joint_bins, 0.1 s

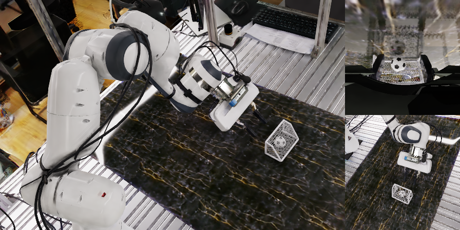R joints 19 40 -17 -112 -57 129 6, 581 -121 31, 1 -79 -62, 100 0 1, 53. Camera -68 -525 1001, 41 53 -74, 63 -75 -19

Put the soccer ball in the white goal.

131 127 131 129 132 123 128 173
